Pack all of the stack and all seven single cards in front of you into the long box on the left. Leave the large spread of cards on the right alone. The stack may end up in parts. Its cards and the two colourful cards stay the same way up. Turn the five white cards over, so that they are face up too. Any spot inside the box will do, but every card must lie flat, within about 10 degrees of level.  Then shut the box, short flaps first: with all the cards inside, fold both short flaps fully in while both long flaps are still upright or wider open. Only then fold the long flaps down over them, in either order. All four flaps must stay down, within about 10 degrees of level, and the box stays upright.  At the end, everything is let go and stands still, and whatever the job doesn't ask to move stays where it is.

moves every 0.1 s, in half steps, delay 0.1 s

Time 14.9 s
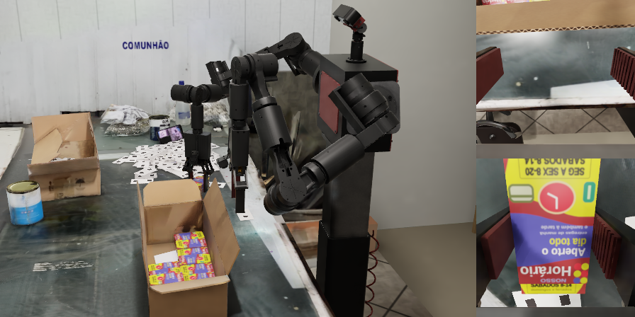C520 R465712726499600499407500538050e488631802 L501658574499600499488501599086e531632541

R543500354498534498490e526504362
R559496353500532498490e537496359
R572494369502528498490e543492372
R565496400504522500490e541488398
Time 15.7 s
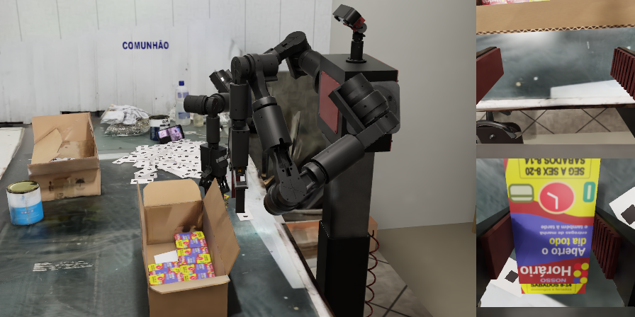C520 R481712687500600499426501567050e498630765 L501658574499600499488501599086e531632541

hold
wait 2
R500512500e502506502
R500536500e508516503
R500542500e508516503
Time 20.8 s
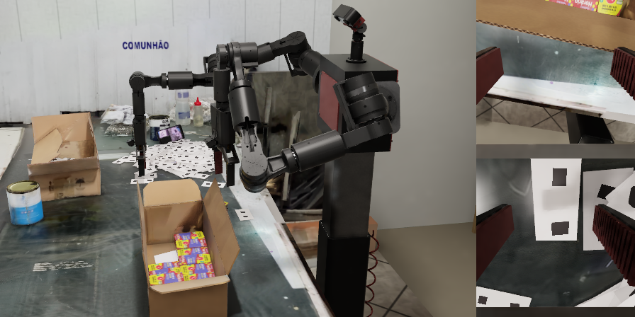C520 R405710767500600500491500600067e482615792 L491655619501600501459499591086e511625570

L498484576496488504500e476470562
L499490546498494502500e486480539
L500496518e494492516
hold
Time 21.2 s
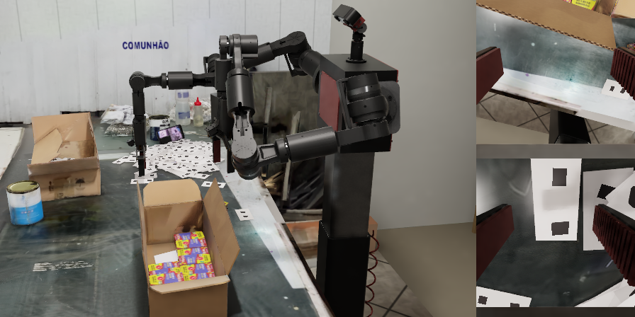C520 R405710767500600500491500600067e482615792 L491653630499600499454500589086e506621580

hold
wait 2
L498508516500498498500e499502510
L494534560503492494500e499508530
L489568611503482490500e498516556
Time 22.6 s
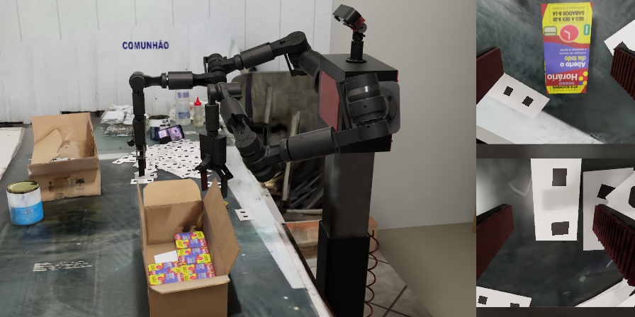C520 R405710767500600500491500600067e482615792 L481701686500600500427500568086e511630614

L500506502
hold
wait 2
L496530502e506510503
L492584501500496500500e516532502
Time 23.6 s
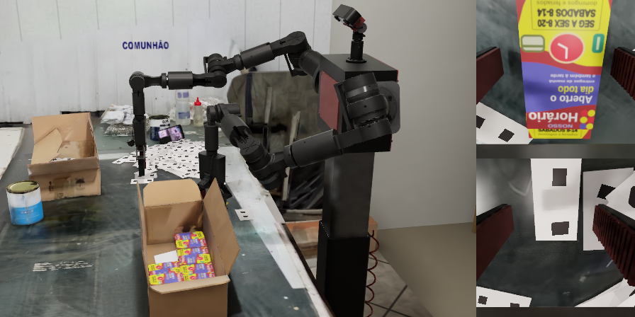C520 R405710767500600500491500600067e482615792 L480718686500600499424500565086e514636615

hold
hold
L500500500500498500460
L500500500500498500460
L500500500500500500460
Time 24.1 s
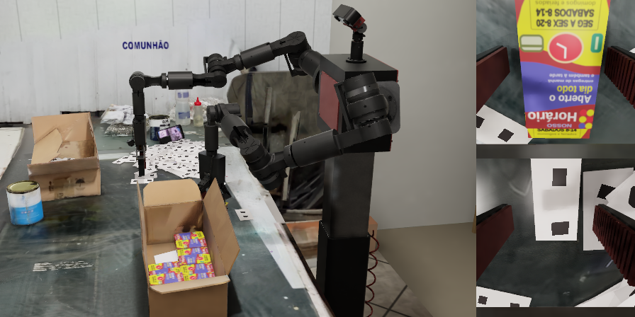C520 R405710767500600500491500600067e482615792 L479718686500600499424500565069e514636615

L500500502500500500479
L500500502500500500489
L500500500500500500489
L500500500500500500489
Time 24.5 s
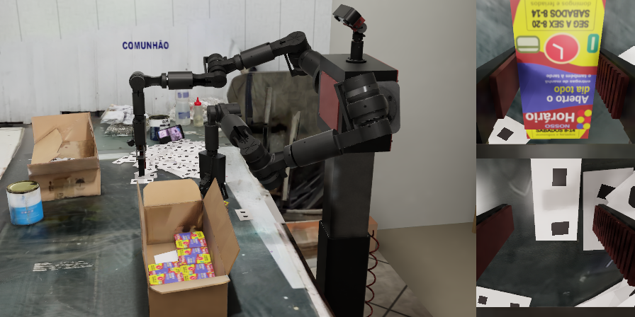C520 R405710767500600500491500600067e482615792 L480717686500600500424500565050e514635616

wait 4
L496472502e493486505
L489398505500498500490e477450512
L485318507e462408518
L493274505e462384522
L504286500e470390519
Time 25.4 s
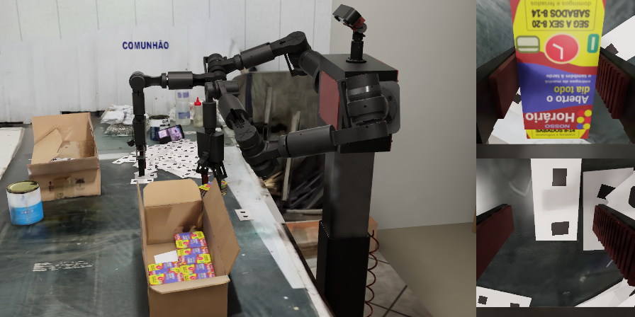C520 R405710767500600500491500600067e482615792 L479692687501600499424501565050e510624618

L508356497e483424512
L504438500e493466505
L502486500
hold
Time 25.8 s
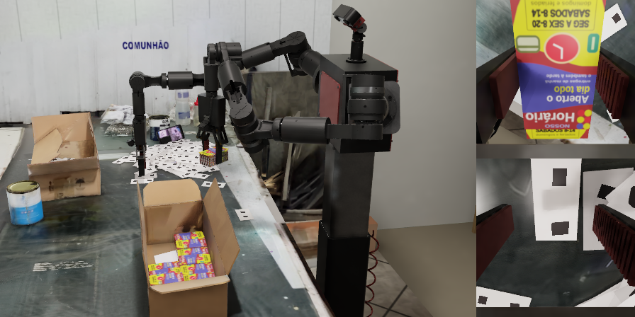C520 R405710767500600500491500600067e482615792 L480667687499600500424499565050e506610620

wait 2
L495500493500502500490e498498496
L482496476500506500490e494496479
L467490452500512500490e486490456
L455488427502514500490e483488434
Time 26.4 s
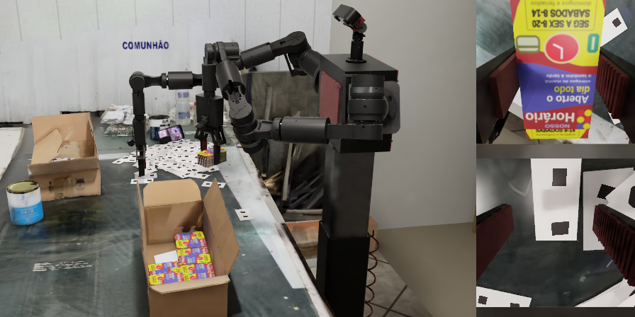C520 R405710767500600500491500600067e482615792 L478667684500600500427500568050e505610617

L446484404502516502490e483486414
L442482383502520502490e486482398
L443482366500524502490e492478385
L447480350500524502490e501474375
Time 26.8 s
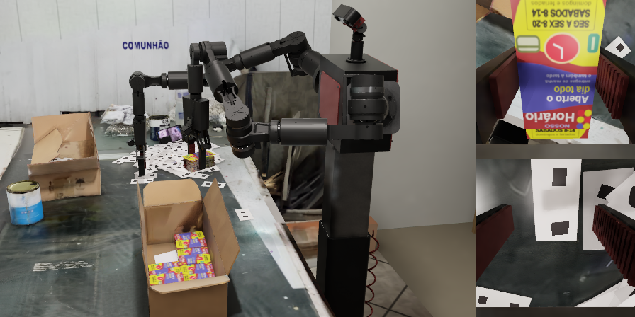C520 R405710767500600500491500600067e482615792 L467663663499600501439498579050e503606599

L460480343500524502490e511474370
L470480338500524502490e521472370
L480480337498524500490e531470373
L496482343498524500490e540472383
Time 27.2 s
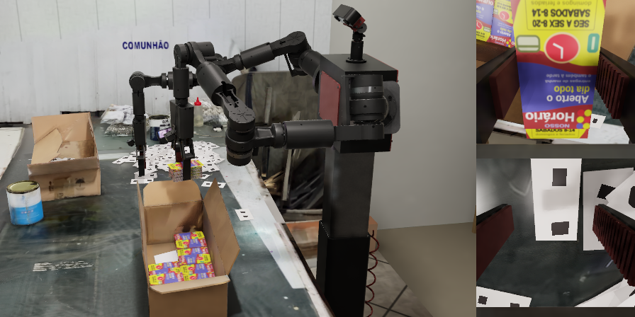C520 R405710767500600500491500600067e482615792 L460659631499600501458498591050e505601573

L505482352498522500490e548474388
L514486367498520500490e550474403
L518488387498516500490e549476419
L520490406498512500490e545480434
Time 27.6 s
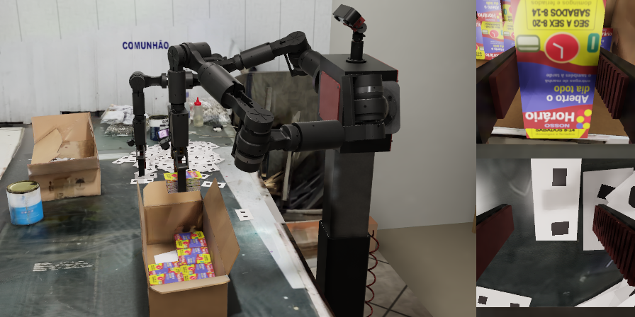C520 R405710767500600500491500600067e482615792 L461656603499600500476500597050e514596552

L517492433500510498490e535486453
L510496461e521492474
L504498484e509498491
L500500496
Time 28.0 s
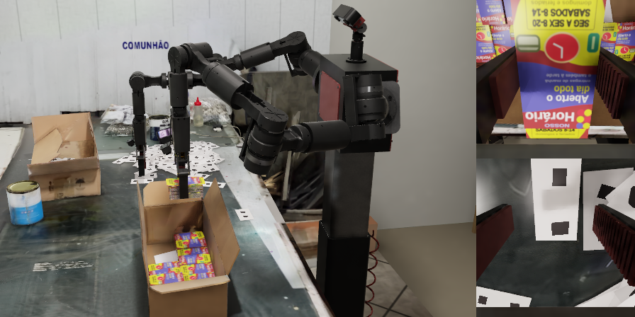C520 R405710767500600500491500600067e482615792 L464655591500600500481500598050e520593544

hold
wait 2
L496522502e500508498
L486582503498498502490e504528496
L482652502e509554491
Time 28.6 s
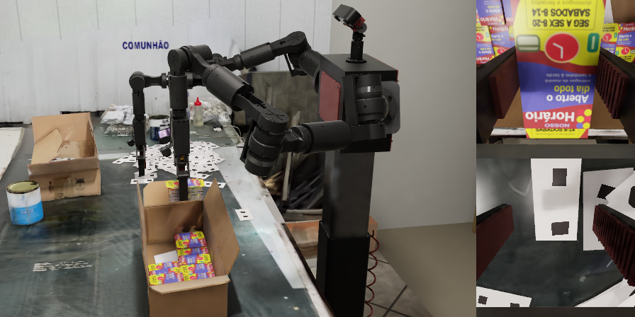C520 R405710767500600500491500600067e482615792 L463659591500600500481500598050e521595543

L492700497e515570489
L513708493e521572488
L527682493500502496490e523562488
L527622495e517540492
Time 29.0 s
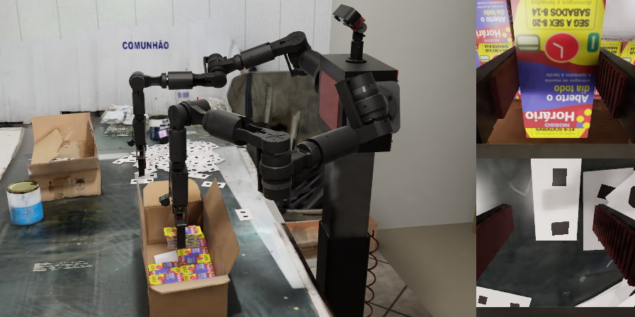C520 R405710767500600500491500600067e482615792 L462697591499600500481500598050e524607541

L514550497e508518497
L504510498
hold
hold
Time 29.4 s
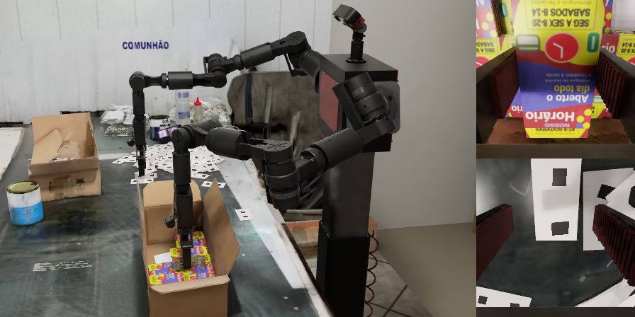C520 R405710767500600500491500600067e482615792 L465708590501600499481501598050e525611540

hold
R500500500500500500460 L500502500500502500519
R500500500500500500460 L500502500500500500519
R500500500500500500460 L500500500500500500516
R500500500500500500463 L500500500500500500506
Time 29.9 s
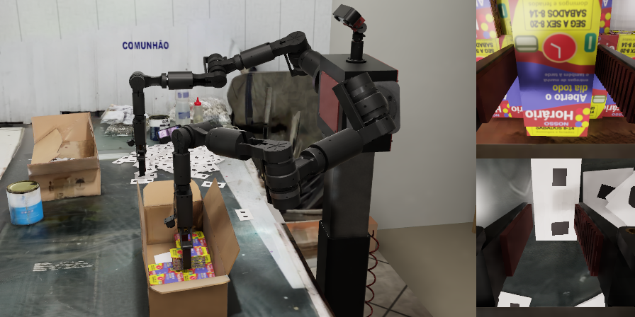C520 R405710767500600500491500600027e482615792 L465708590501600499481501598064e525611540

R500500500500500500482
hold
hold
hold
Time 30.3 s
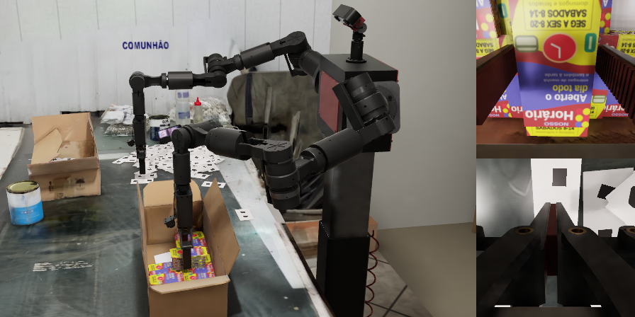C520 R405710767500600500491500600000e482615792 L465708590501600499481501598066e525611540

L494478501e496492502
L484416502e487472507
L478346504500498502500e481448510
L485300507e479430512
L500292504e481426512
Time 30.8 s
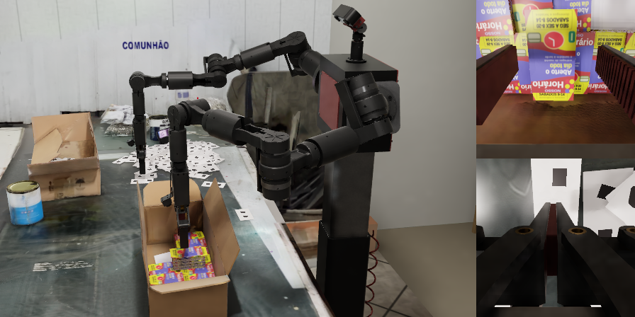C520 R405710767500600500491500600000e482615792 L463687591501600499482501598066e523605541

L512318499e487436511
L512382499502502502500e493458507
L504450500e498482504
L500490500
